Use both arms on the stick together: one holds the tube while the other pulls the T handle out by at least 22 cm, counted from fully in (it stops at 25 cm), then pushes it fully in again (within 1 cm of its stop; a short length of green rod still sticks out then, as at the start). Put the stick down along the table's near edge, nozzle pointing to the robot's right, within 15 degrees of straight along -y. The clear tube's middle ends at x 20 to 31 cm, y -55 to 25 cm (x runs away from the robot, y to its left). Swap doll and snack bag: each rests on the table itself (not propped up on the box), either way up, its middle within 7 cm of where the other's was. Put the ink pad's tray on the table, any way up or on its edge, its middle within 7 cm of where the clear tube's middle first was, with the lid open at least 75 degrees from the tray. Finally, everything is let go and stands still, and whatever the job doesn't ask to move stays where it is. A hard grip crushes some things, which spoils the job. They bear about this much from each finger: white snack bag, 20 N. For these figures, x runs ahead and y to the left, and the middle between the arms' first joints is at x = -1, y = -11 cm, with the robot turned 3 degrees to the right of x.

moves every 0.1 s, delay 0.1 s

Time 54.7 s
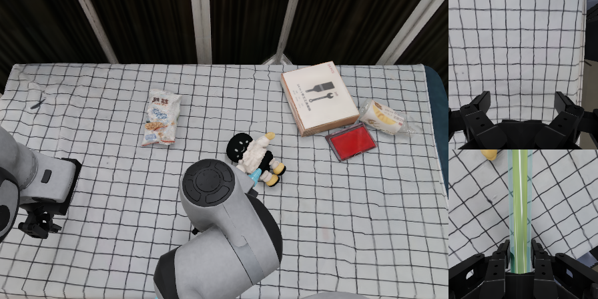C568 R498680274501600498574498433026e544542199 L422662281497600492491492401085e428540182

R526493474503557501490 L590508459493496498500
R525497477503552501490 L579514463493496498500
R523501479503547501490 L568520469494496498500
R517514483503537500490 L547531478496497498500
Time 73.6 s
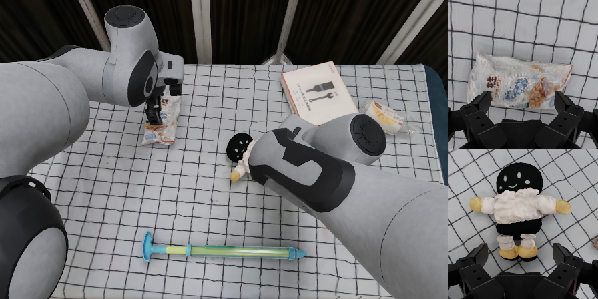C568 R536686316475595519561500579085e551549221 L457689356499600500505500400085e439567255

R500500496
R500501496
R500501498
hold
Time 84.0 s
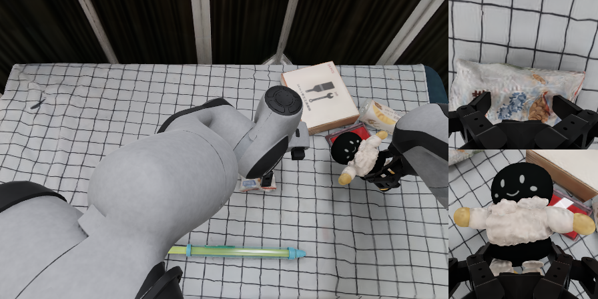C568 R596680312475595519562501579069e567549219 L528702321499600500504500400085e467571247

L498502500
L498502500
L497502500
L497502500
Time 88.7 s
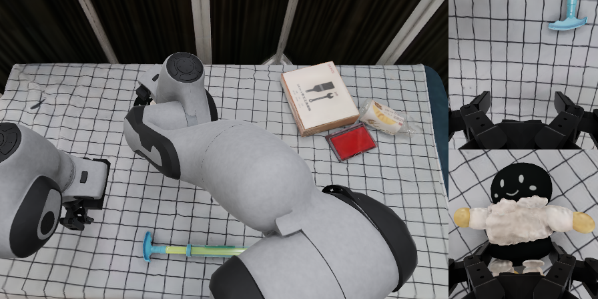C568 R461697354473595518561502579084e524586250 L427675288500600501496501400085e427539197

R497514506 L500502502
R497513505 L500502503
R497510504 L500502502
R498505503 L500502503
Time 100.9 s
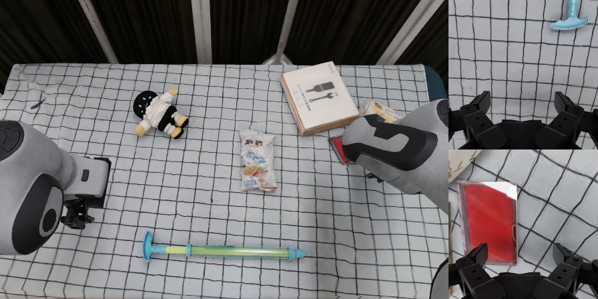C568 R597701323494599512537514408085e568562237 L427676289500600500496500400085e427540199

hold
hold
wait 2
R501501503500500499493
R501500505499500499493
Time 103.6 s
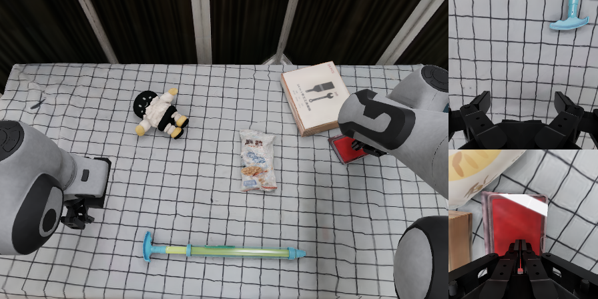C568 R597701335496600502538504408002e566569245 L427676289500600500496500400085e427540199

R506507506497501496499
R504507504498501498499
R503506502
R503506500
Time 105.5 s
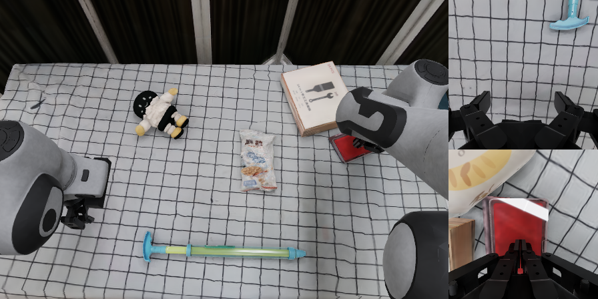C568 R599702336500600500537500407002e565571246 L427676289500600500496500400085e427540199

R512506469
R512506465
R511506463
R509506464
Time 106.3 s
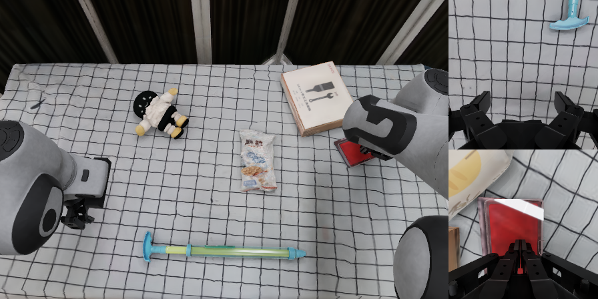C568 R603702332501600501535501406002e566569244 L427676289500600500496500400085e427540199

R501506475499497501499
R501506475499497501499
R501506475499497501499
R501506476498498501499
R501506476498498501499
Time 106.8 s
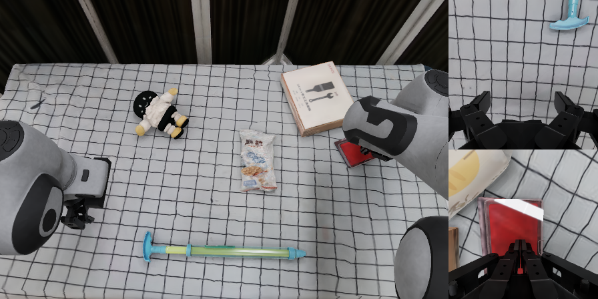C568 R603702332501600502535501407002e566569244 L427676289500600500496500400085e427540199

R501506476498498501499
R501506476498498501499
R501506476498498501499
R501506476498498501499
R501506476498498501499
R500500500500500500499
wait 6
R500501498
R500502496
R500503494
R501503490
R501503486
R502503482499500501499
R503503478
R503502474
R504502469498499502499
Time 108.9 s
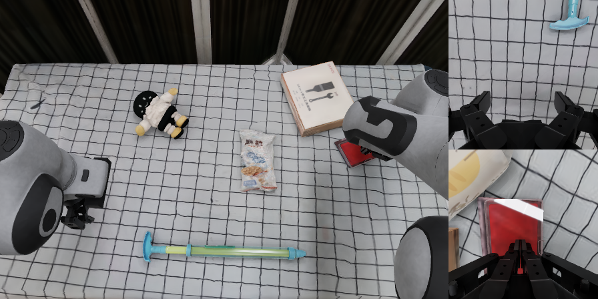C568 R603702331501600502535501406002e566568244 L427676289500600500496500400085e427540199

R503499469
R502496469
R499493473499498502514
R497490477500498502505
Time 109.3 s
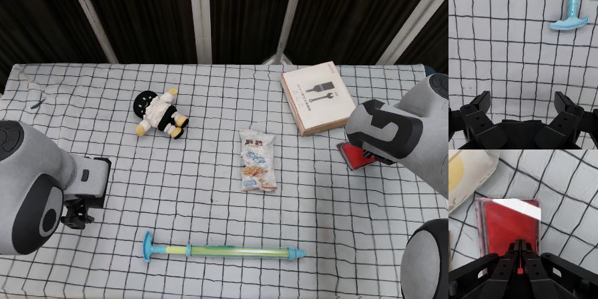C568 R605702328501600501534500406002e567567243 L427676289500600500496500400085e427540199

R494491481502498503522
R491491486504497503511
R489492489506497504534
R487493492507497504522
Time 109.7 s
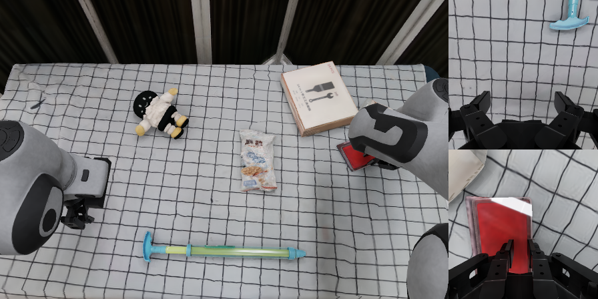C568 R605702326501600500534500406022e567566242 L427676289500600500496500400085e427540199

R485493493508498505536
R484493493508498505526
R485491493508498505537
R485490493508498505527
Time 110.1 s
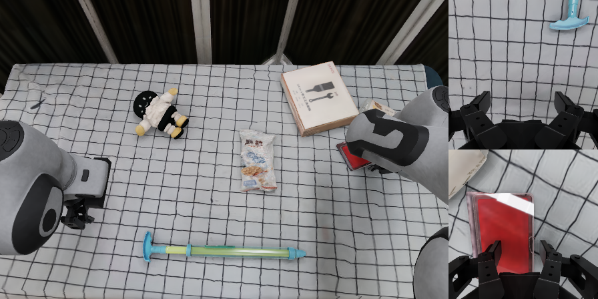C568 R603703326499600506535506406062e568566241 L427676289500600500496500400085e427540199

R488488494508499505523
R490486493507499504512
R493485493505499503507
R494485492504499503500
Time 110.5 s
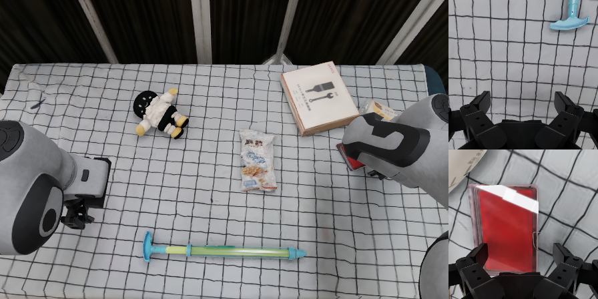C568 R601704326497600509535510407085e569566241 L427676289500600500496500400085e427540199

R494485493504499502500
R494485493504498502500
R494485493504498502500
R495486492503498502500
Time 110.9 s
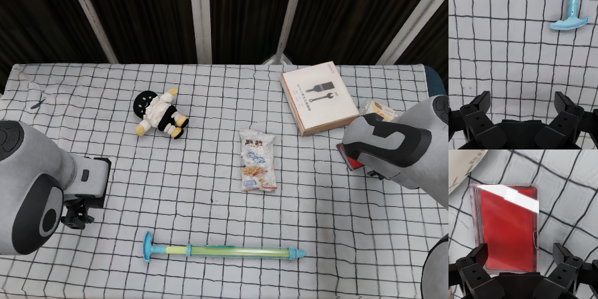C568 R600703326496599511535512407085e569564239 L427676289500600500496500400085e427540199

R497489493
R498493495
R499498498
R500502501
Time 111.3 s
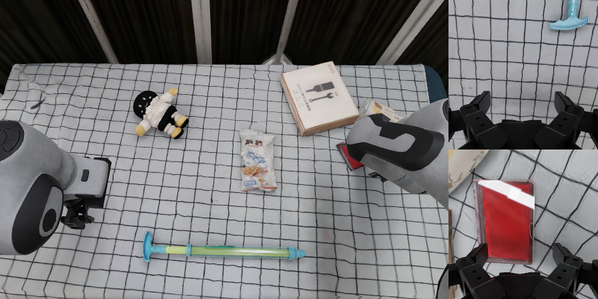C568 R600699324494599513536514408085e569562237 L427676289500600500496500400085e427540199

R500504502
R501505503
R501504503
R502504503
R502504503
R502504503
R501504503
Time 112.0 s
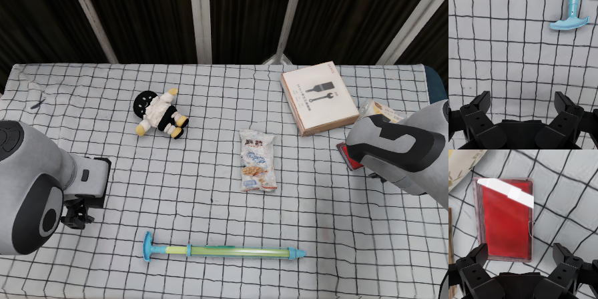C568 R599700323494599513536514408085e569561236 L427676289500600500496500400085e427540199

R501503504
R501502504
R501500504
R501499503
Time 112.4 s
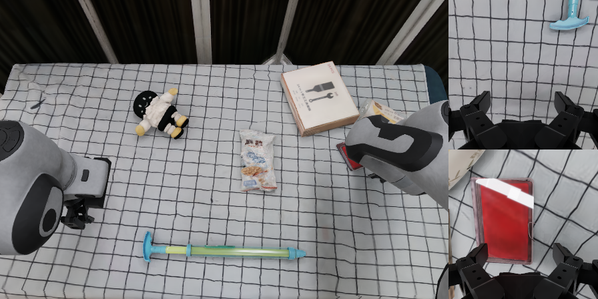C568 R599701324495599513536514408085e569562237 L427676289500600500496500400085e427540199

hold
hold
hold
hold
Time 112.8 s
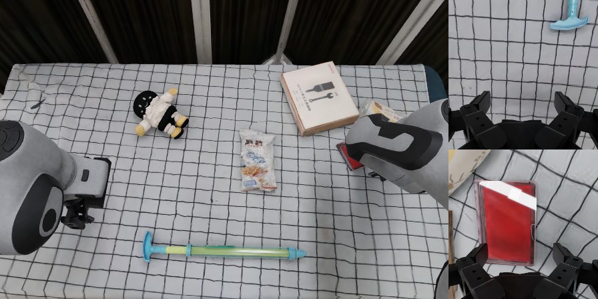C568 R600701324495599513536514408085e569562237 L427676289500600500496500400085e427540199

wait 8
R501502503
R502504508
R502508509
R503513510
R502515509
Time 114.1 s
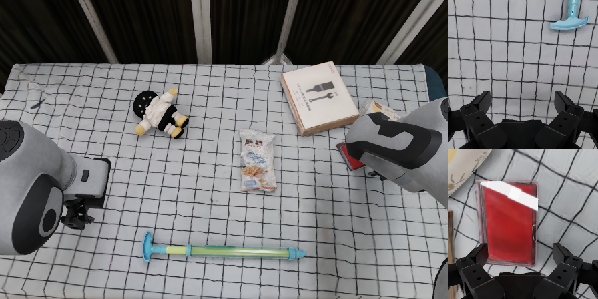C568 R600701325494599513536514408085e570563238 L427676289500600500496500400085e427540199

R500516508
R499513510
R498510511
R496506514
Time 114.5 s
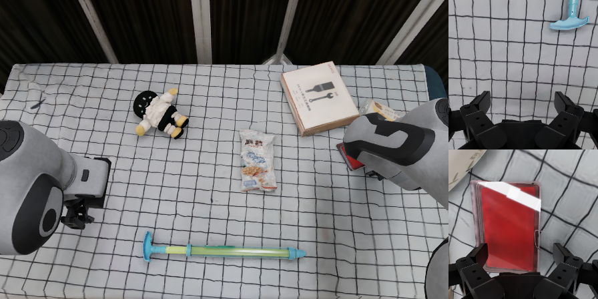C568 R600705326494599512536513408085e570566240 L427676289500600500496500400085e427540199

R495504515501501500500
R495503514499501499500
R494504514496501498500
R495505511494502497500
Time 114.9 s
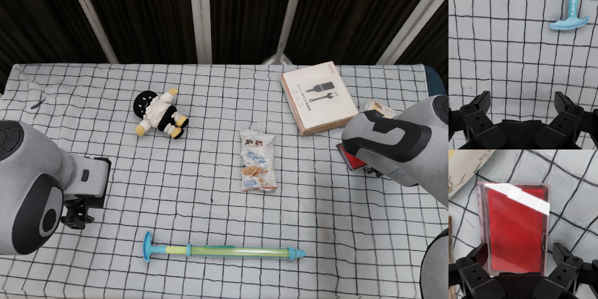C568 R599706329494599512536513408085e570567242 L427676289500600500496500400085e427540199

R498505510493501495500
R501506508492501494500
R502506507492501494500
R503505506493501494500
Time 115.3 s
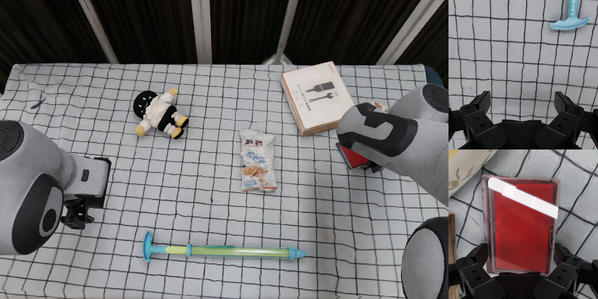C568 R597706331495600505536506407085e567569245 L427676289500600500496500400085e427540199

R503505506494501494500
R503504506495501495500
R503503505497501496500
R504502504498500496500
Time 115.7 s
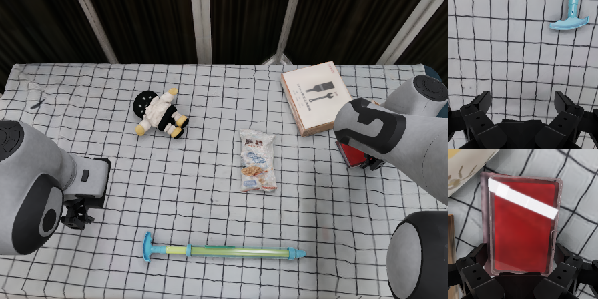C568 R597707332496600500536502407085e566571246 L427676289500600500496500400085e427540199

R504502504499500496500
R504502503499500496479
R504502503499501496479
R503501502499501497480
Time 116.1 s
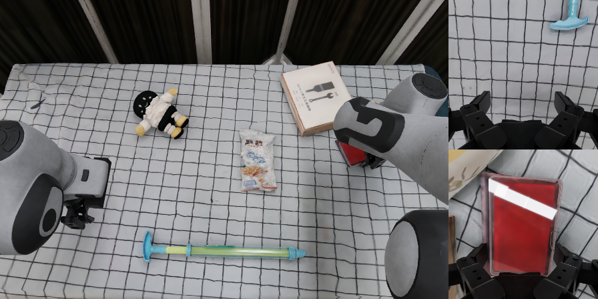C568 R597707333497600500536501407080e566572247 L427676289500600500496500400085e427540199

R502505501499500498487
R502504500500500499487
R501504500500500499487
R501504500
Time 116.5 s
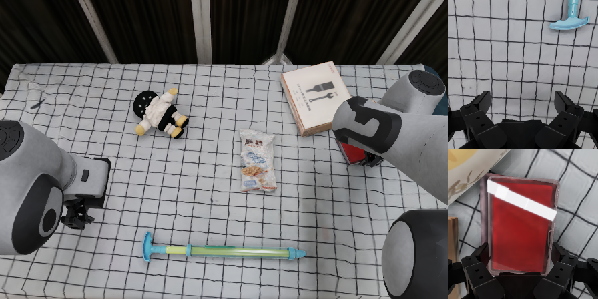C568 R598706333499600499536499407077e565572247 L427676289500600500496500400085e427540199

R501504500
R501504500
R501504500
R501498500
R501492500
R501475500
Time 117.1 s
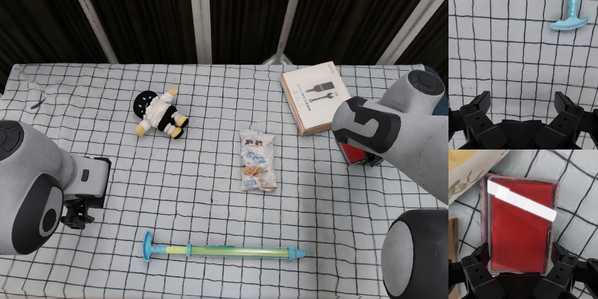C568 R598706333500600499536499407077e565572247 L427676289500600500496500400085e427540199

R501459499
R500446499
R497436497
R495439494
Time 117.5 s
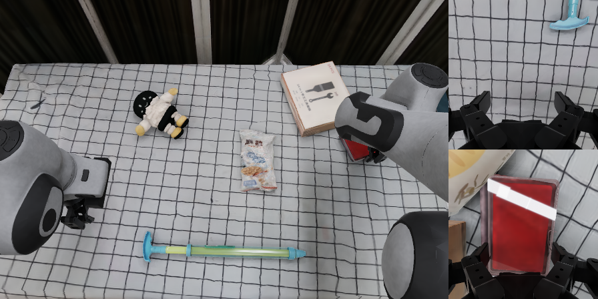C568 R600699335502600499536498407077e565569245 L427676289500600500496500400085e427540199

R494447492
R494462491
R494476489
R494484489
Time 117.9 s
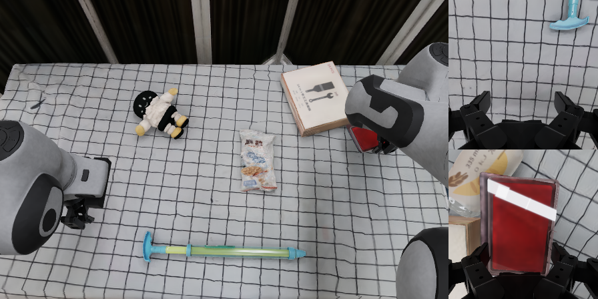C568 R600689336501600499536499407077e564565241 L427676289500600500496500400085e427540199

R494487489
R494487489
R494487489
R494487490
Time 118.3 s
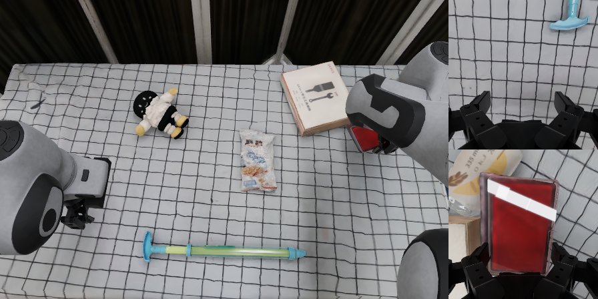C568 R599689335501600499536498407077e564564240 L427676289500600500496500400085e427540199

R495488492
R496490494
R498495497
hold
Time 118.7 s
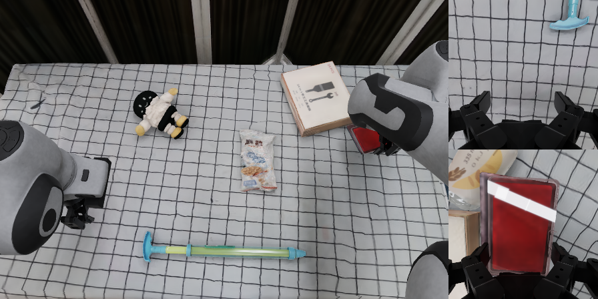C568 R598685333500600499535499406077e564562238 L427676289500600500496500400085e427540199

R500503501
R500504503
R501504504
R501503504
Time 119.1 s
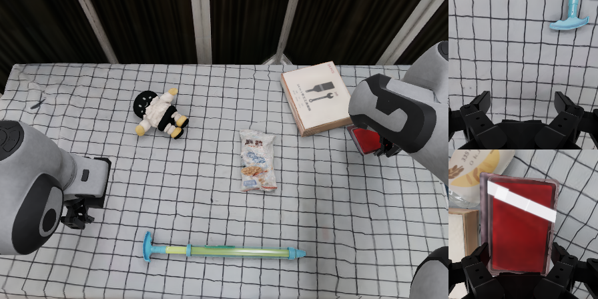C568 R597685332500600499536499407077e564561237 L427676289500600500496500400085e427540199

R501503504
R501503504
R501503504
R502503504
R502502504
R502502504
R502501504
R502500503
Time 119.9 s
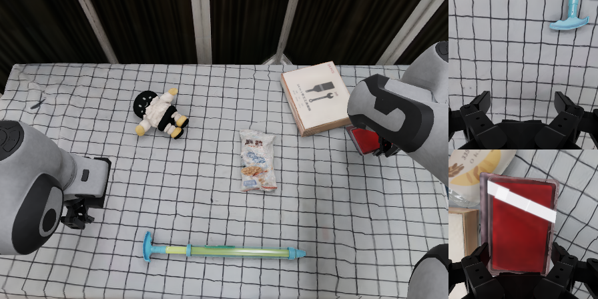C568 R598686333500600499536499407077e564562238 L427676289500600500496500400085e427540199

R502500502
hold
hold
hold
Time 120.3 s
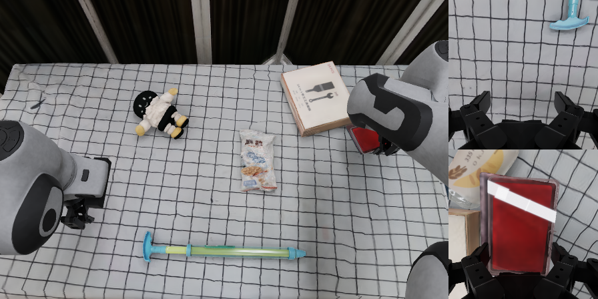C568 R598686333500600499536499407077e564562238 L427676289500600500496500400085e427540199

hold
hold
hold
hold
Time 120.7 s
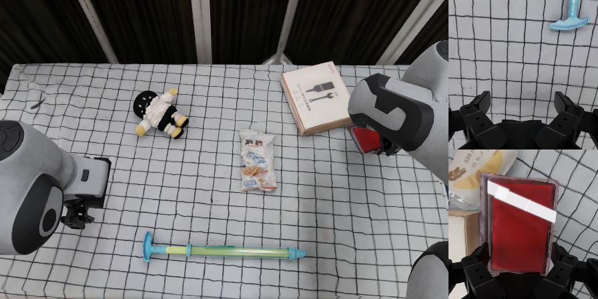C568 R598686333500600499536499407077e564562238 L427676289500600500496500400085e427540199

hold
R492500498500496500490 L500501501498499500493
R486500496500491500490 L499501502496497499493
R469499491500479500490 L498503505490494499475
R455499485500470500490 L497506508486492499481
R439498477500459500490 L495509512481490498460
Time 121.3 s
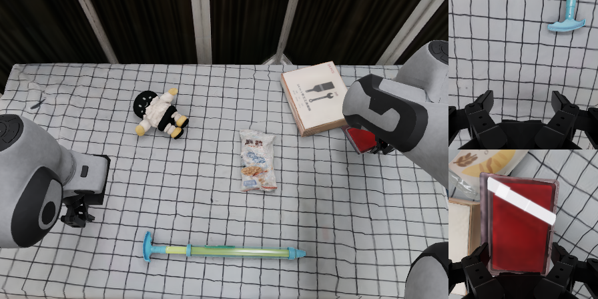C568 R592687334500600499552499414077e563561238 L427676289501600492500492400063e427540203

R428494471500453500490 L494512516477487497470
R423491466500449500490 L494514518475486497460
R422489464501447500490 L493515519475486497468
R424489463501446500490 L492515520474486496468
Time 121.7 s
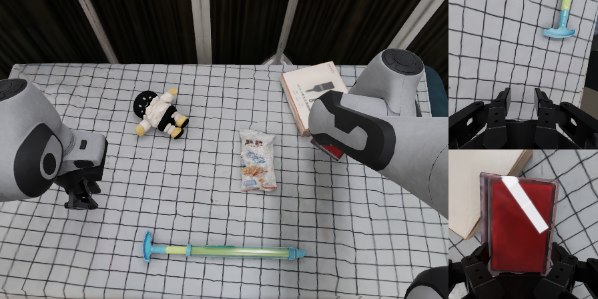C568 R570688330499600499587500451077e559558234 L426678291508595469511469406019e429543218

R426490463501446499490 L492515520474485495481
R428491464501446499490 L491513519476486494488
R429492465501446499490 L491511518479487495500
R430493466500446499490 L493508515484490496500
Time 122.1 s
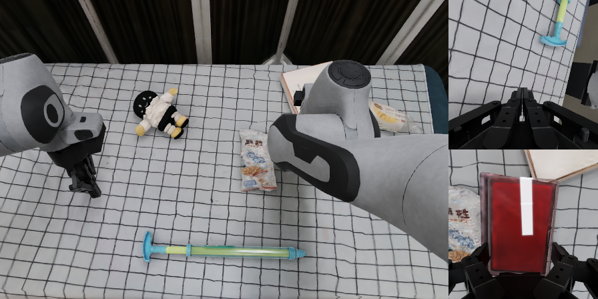C568 R548687324499600500600501500077e555555230 L425681295518585450519447417001e430550235

R431494466500446498490 L495504512488492497500
R434494468501448498490 L497500508493495499499
R436495469501450498490 L498497505496496500499
R436495469501449499490 L499495503498497501499
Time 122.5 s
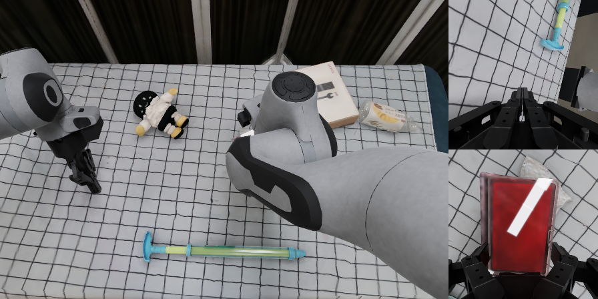C568 R525687317499600499584502554077e551553228 L424684298525577442521437425001e429557245

R435495470501448499490 L499494501499497501499
R434495470501447498490 L499494501
R434497471501447498490 L499494500
R436502472500449498490 L499495500
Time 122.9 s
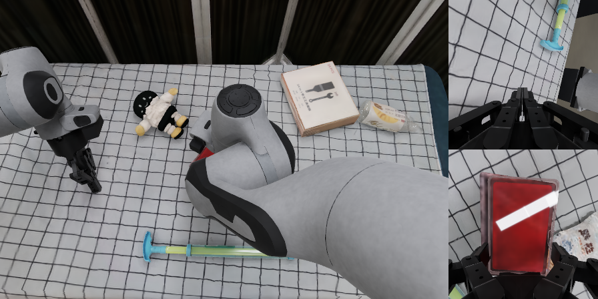C568 R502686311498600500543501590077e547553227 L424684298525577441521436426001e429558246

R439507475500451498490 L499496500
R452521481499460498490 L500497500
R462534487498469498490 L501497499
R479547494498482498490 L501497499
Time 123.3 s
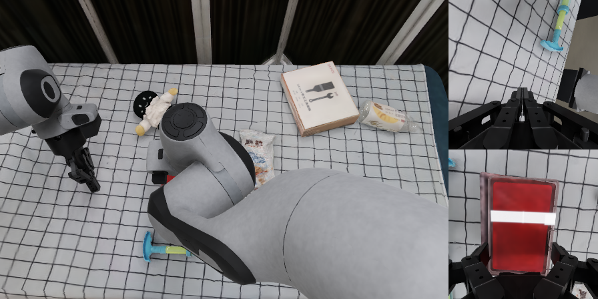C568 R482687302499600501492499600077e543555229 L423683298526577441524436427001e429558246

R489555499498490499490 L501498499
R497550502498496499490 L501498499
R500542503 L501498499
R501528503 L501498499
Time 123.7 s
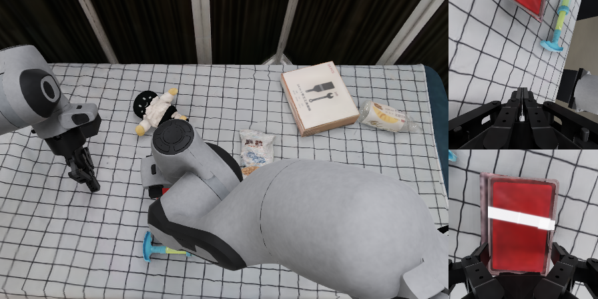C568 R480701301499600499483501599077e541561236 L423683298526577441524436427001e429558246

R500516502 L501499498
R500507501501500498514 L501500498
R500503500501500498508 L501501498
R501502500501501498508 L500501498
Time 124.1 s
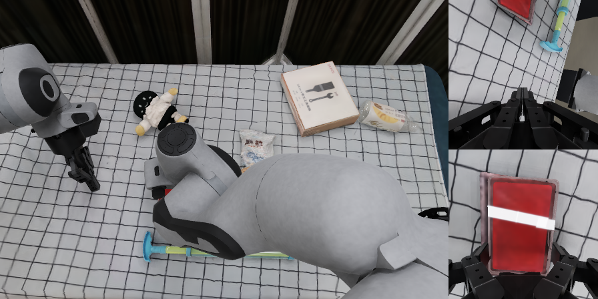C568 R479704302498600498483501598080e540564239 L423682299526577441524436427001e429558246

R502503499 L500501498
R503503498 L499501498
R502503498 L499501498
R502502498
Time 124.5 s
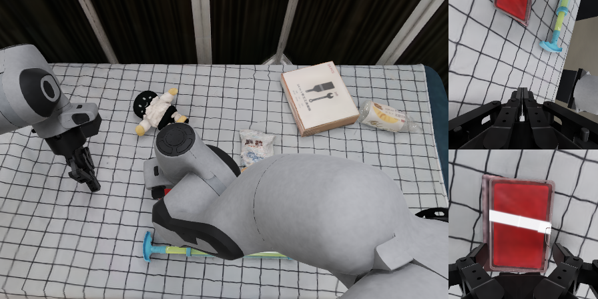C568 R479705302499600499483501598085e539564239 L424683298526577441524436427001e429558246

R501501499
hold
hold
hold
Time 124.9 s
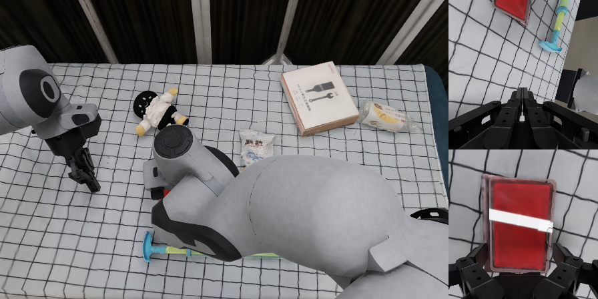C568 R479705302500600499484501599085e539564239 L424683298526577441524436427001e429558246

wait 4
R501491499
R501483499501501500500
R502474500502510500500
R504466500504519499500
R507471499506534498500
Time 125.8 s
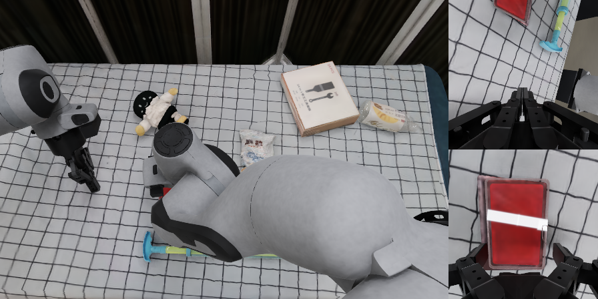C568 R479701304500600502492498600085e538563237 L423683298526577441524436427001e429557246

R510479497508546497500
R512488495509552496472
R512493496510553495472
R512496497509552494462
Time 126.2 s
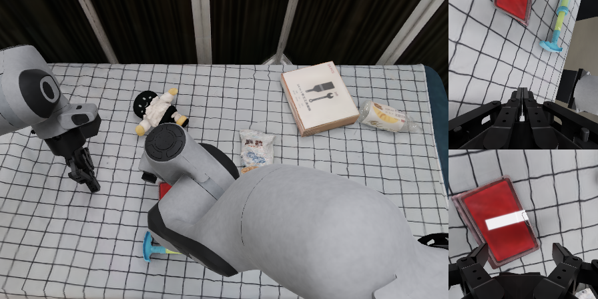C568 R481697305507599509541489590069e534559232 L423683298526577441524436427001e429557246

R512496499508552493477
R513495500507552491479
R512494503506553490489
R510494506504553489479
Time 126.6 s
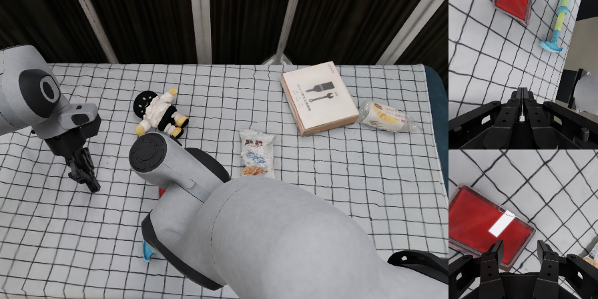C568 R485697305518598511578479560040e529559229 L423683298526577441524436427001e429557246

R508496507503553489489
R506501506500555489479
R504506506498557489489
R502509506495557490480
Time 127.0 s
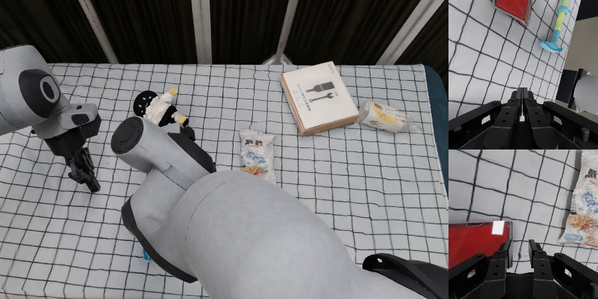C568 R489694306534594501594466508018e525561229 L423683298526577441524436427001e429557246

R500510506494556491490
R499509506492555492488
R498508505491554492500
R497507505490554494500 L505503501
